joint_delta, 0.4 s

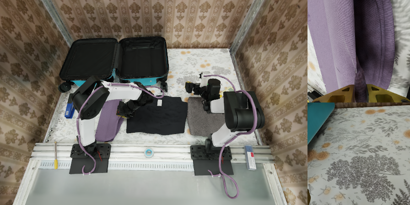R joints -1 90 22 44 -13 2, 383 -259 91, 89 24 -39, 21 -97 -13, 93. L joints -54 112 69 -76 -22 -54, 191 169 45, -1 58 -81, -5 -81 -58, 9. Camera -189 -40 855, 50 3 -87, 2 -100 -2

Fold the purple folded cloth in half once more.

L495515515501502482491
